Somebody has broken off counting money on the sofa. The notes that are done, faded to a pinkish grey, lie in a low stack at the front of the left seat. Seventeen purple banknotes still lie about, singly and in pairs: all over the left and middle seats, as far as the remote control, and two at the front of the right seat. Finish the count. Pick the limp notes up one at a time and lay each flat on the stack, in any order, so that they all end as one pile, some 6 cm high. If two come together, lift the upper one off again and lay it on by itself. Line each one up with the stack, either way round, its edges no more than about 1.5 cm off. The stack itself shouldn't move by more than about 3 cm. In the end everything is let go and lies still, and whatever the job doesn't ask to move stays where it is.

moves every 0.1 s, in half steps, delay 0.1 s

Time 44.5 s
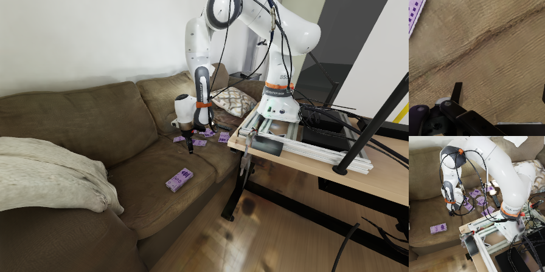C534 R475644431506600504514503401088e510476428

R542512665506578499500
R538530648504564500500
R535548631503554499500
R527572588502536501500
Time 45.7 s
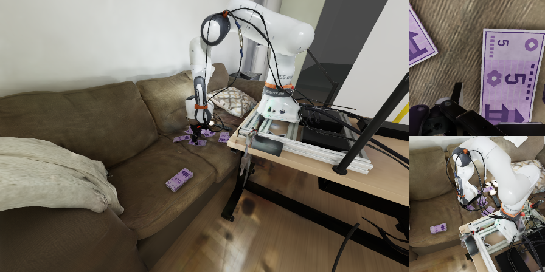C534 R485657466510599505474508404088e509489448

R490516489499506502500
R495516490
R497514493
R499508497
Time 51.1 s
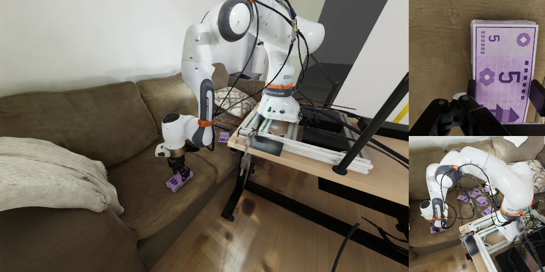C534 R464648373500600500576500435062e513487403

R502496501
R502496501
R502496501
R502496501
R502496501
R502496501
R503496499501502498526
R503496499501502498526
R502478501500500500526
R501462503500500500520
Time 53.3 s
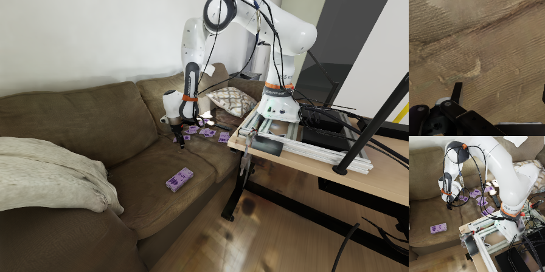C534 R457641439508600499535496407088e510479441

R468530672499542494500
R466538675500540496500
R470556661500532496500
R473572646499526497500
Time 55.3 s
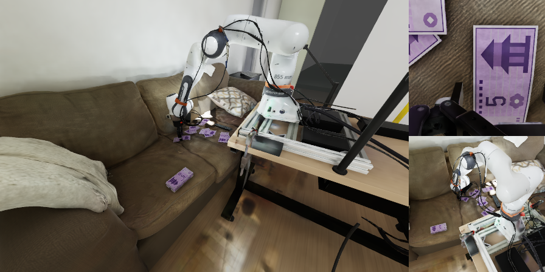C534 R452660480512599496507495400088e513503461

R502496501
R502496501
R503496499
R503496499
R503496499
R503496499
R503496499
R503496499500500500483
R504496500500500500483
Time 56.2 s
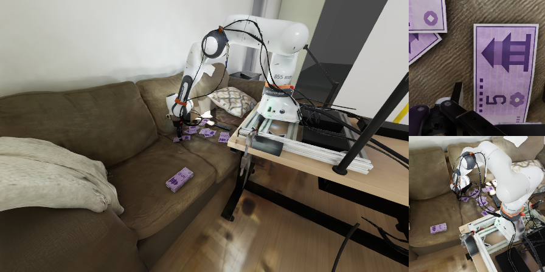C534 R452660480512599496507495400085e513503461

R503496499500500500460
R503496499500500500460
R503496499500500500460
R505500496501500498460
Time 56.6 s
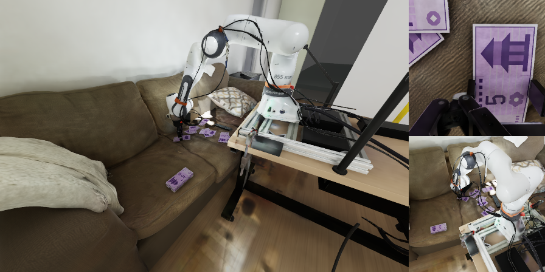C534 R452659480511599496507496400062e513503461

R505484496501498498460
R502468497500500500460
R504436483500496500490
R503412469500494500490
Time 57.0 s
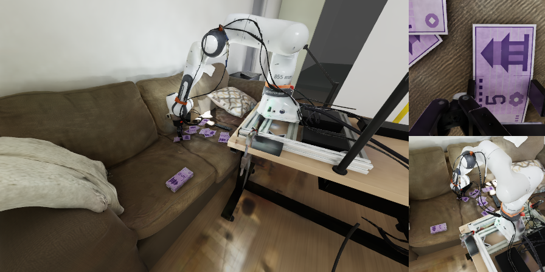C534 R452657479512599496507495400062e512499460

R511404424501486503490
R518404386501478503490
R525426350501468506490
R529446331503462507490
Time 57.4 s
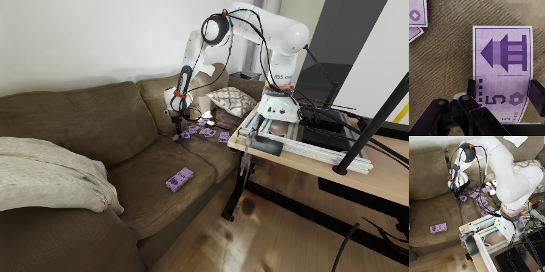C534 R452645465512599494515493401062e512488456

R532462328504458509490
R529470331502458511490
R526472334504456512490
R521472338503456514490
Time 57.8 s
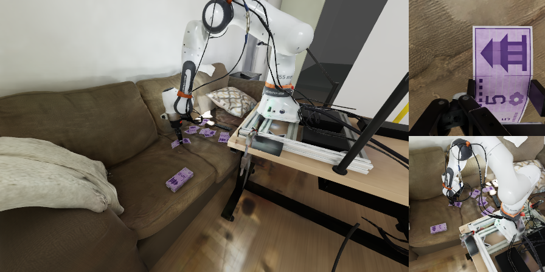C534 R457641437510599495538492408062e510479443

R518472338503456514490
R515472336503456514490
R512472337504458512490
R510474336504460512490
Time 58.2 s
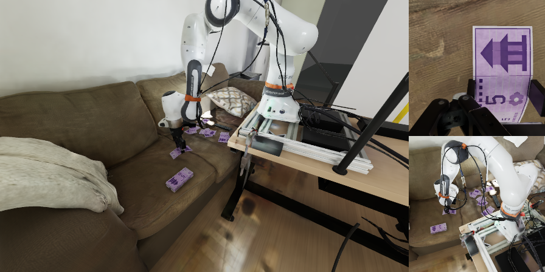C534 R461638411507600497559494420062e511475428

R508478335504464512490
R506484335503468514490
R504504353502476511490
R499524369502484511490
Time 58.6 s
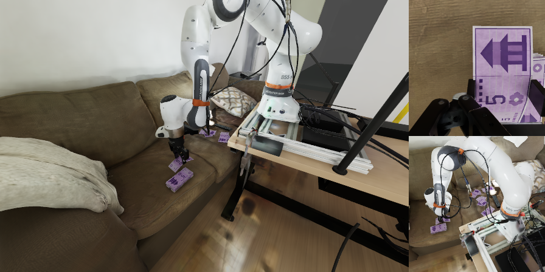C534 R465635385505600498574495432062e513474414

R487552413504492509490
R479576451502498508490
R473582483503502507490
R469578499503504507490
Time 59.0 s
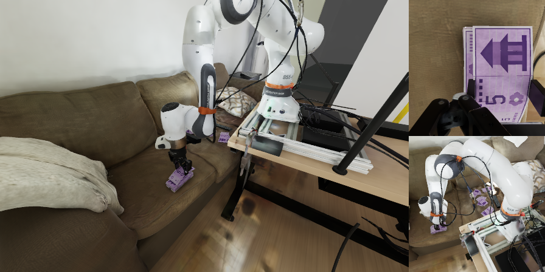C534 R468640373504600499577496436062e514477406

R468556501502504508490
R469538497502502508490
R472524492499502509490
R472516492499502509490
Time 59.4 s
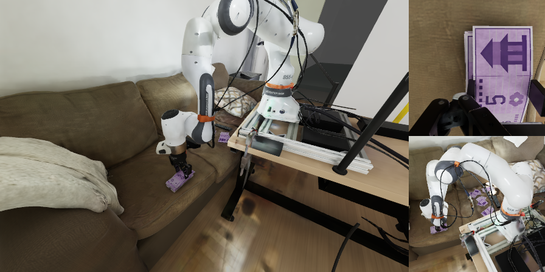C534 R467645374504600499576496435062e513483405

R475516491500502507490
R477516492500502507490
R480516494500502507490
R488514497
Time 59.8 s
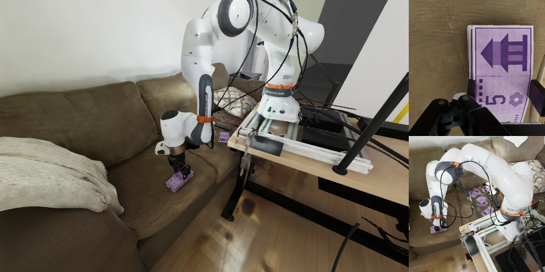C534 R464646373502600499576498435062e513484405

R494510498
R497504501
hold
R499494502
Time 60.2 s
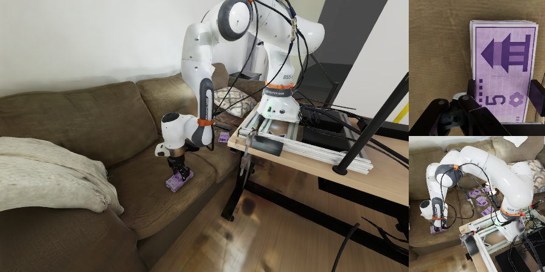C534 R464648373500600499576499435062e513486404

R502494501
R502494501
R503494502
R503494502
R503494502
R503494502
R503494502
R503494502501500498526
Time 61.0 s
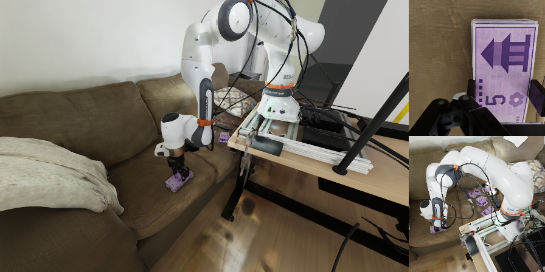C534 R463648373500600499576499435062e513486404

R503494502501500498526
R505478503501500498526
R508462505501500498519
R528448534501498498511
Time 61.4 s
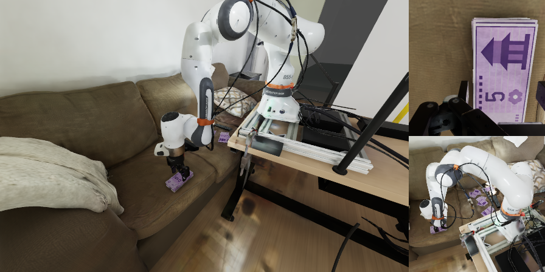C534 R463646373500600499576499435085e513484404

R547438563501494498500
R577448606502490497500
R598460636500488496500
R614476656499482494500
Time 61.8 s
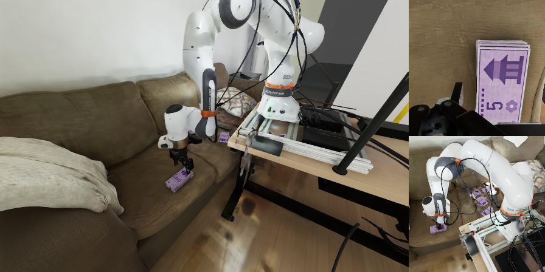C534 R470640384501600501577500436088e514476408

R621486660497480493500
R622490659496476495500
R618492654496474495500
R614492649498474496500
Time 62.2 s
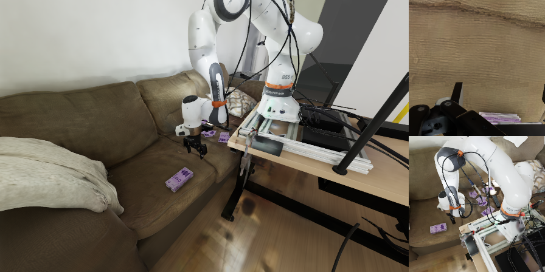C534 R488639410504600502583498444088e513471417

R610492647498472496500
R606492646498472496500
R606496646496472495500
R604500649496474495500
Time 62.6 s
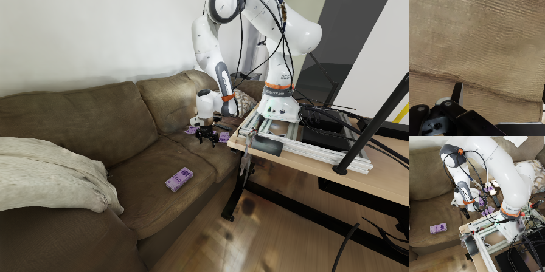C534 R506638433507600503589495454088e512471426

R604506649495474497500
R603516651497476498500
R603522651497476498500
R595542637497478498500
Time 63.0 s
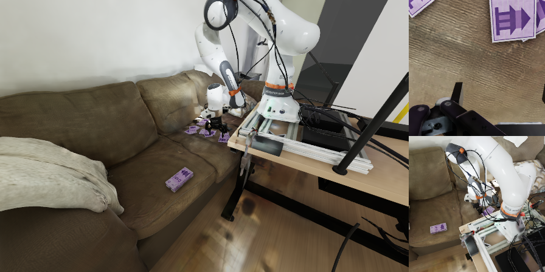C534 R522637457510599504592492462088e511475437

R586558626496480500500
R560580588494484501500e497604593
R537598561496488502500e499610580
R513594532498490503500
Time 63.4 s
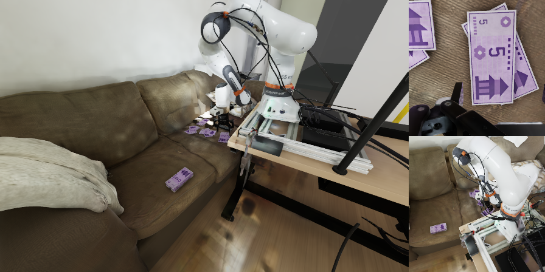C534 R535643473512599503594490467088e510484448

R496586514497492505500
R488564504498492506500
R485546502498494506500
R486532503500496504500e503528518
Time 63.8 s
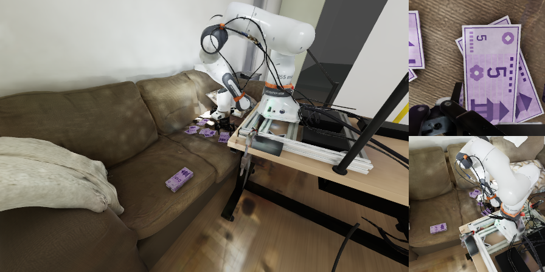C534 R536650474512599503594490469088e510492452

R488524504500496504500
R488522504500496504500
R491520504
R493518503
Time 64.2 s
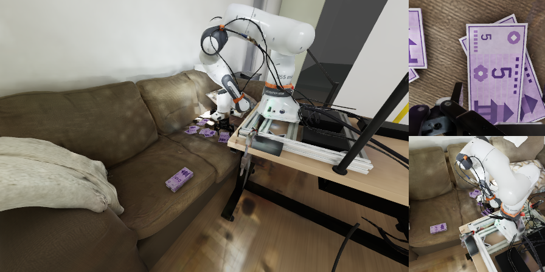C534 R535652474511599503595491470088e510493453

R496514502
R499510502
R497504501
hold
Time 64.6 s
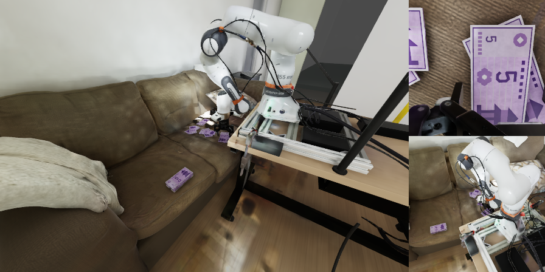C534 R535654474510599503595492470088e510495455

hold
hold
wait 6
R502496501500500500483
R502496501500500500483
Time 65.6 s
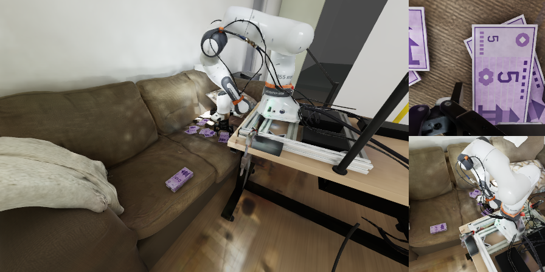C534 R535654474509600503595492471085e510495455

R502496501500500500460
R503498499500500500460
R503498499500500500460e505488515
R502498501500500500460e507488519
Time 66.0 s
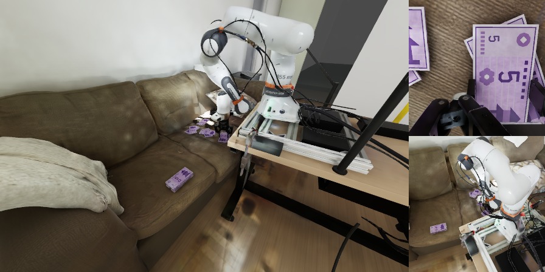C534 R535654475509600503595492470062e510495455

R501482498498500499460
R501464498498500499460
R491434485
R481410471498504499490
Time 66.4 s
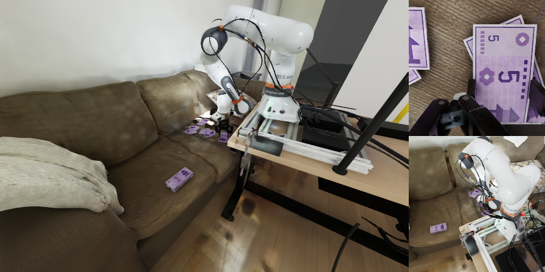C534 R535651474508600503595493471062e511491455

R455406433498506499490e510374462
R433408398499510497490
R416430368502512497490
R408450351502516497490
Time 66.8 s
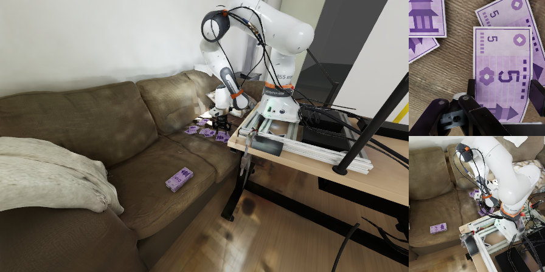C534 R525640463505600501594495468062e512479449

R405466344502520497490
R407478348502522497490
R406484354504524498490
R400488360503526499490
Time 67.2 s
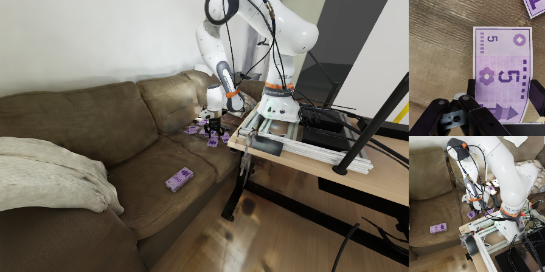C534 R511636439504600500592496460062e512469434

R394490361503528499490
R394492358503528499490
R394492358503528499490
R393494356503526499490
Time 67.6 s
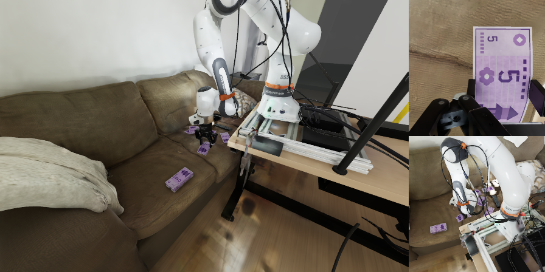C534 R495634417502600499586498450062e514466421

R392494353503526499490
R392496353503524499490
R392502353503522499490
R394508354503522499490
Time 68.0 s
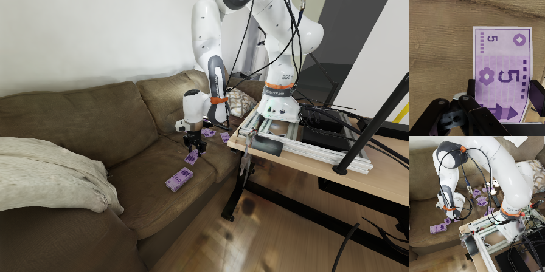C534 R479631395500600499581499441062e517466410

R403532367501518498490
R414556378502514497490
R440584416502510497490
R460604448503508495490
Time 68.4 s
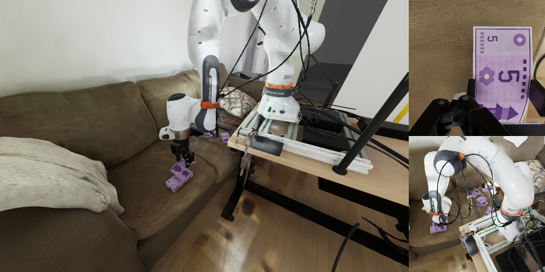C534 R467632376499600498578500437062e518471402

R477600476503508495490
R486588489503506495490
R490562494504506498490
R492540495504506498490
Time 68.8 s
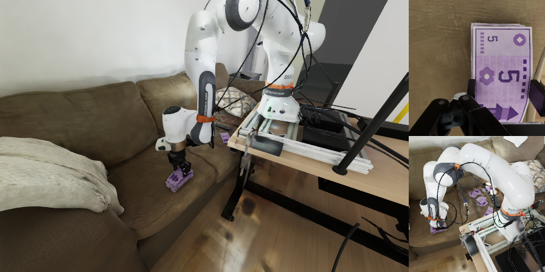C534 R465643374500600498577499437062e516480399

R492524495504506498490
R493516496504504498490
R495514497504504498490
R499516497504504498490
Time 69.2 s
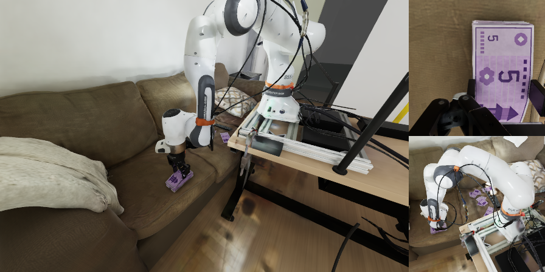C534 R464644373499600498577499436062e516483399

R499516497
R501514498
R500508500
hold
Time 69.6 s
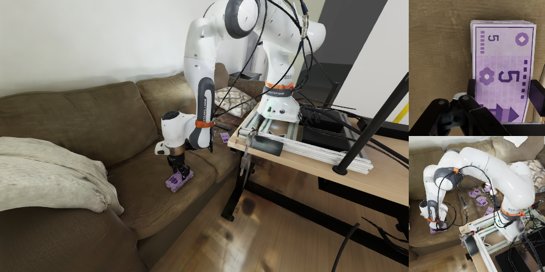C534 R464646373500600500576500435062e516484398

hold
R499496502
hold
hold
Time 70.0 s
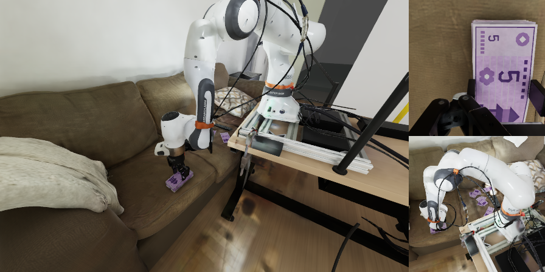C534 R463646373500600500576500435062e516485398

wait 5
R503496499498500499526
R502496501498500499526
R503480502498500499526
R503466502498500499520
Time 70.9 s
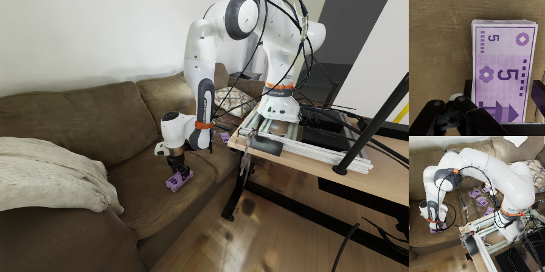C534 R463646373500600500576500435076e516484398

R523448527498510499511
R541436550499520497500
R573444590499540497500
R593454619499556497500
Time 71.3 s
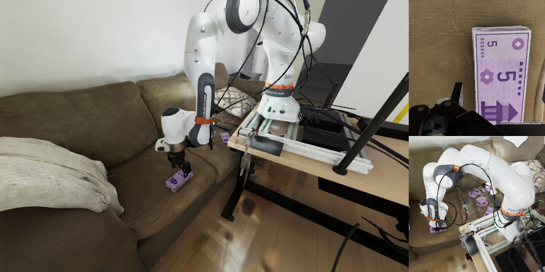C534 R467641378502600500570499429088e516479400

R608470640500574500500
R614480649502586501500
R616486650501598503500
R614486644501606503500
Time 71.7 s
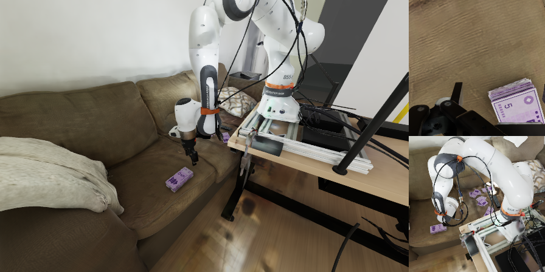C534 R482640400504600501536499407088e515472408

R610486639501612503500
R609486638502618501500
R604486638503620502500
R603488637505620503500
